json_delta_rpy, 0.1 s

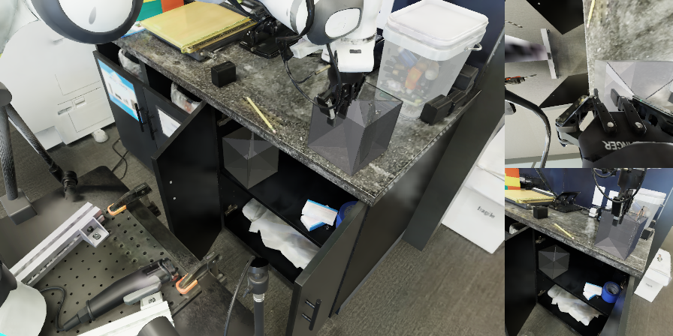R 755 -89 516, 4 1 -100, 100 0 4, 31. Camera 143 -474 1055, 47 52 -71, 74 -67 0

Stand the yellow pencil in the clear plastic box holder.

{"arm": {"position": {"x": -0.5, "y": 0.0, "z": 3.7}, "grip": 0.35}}
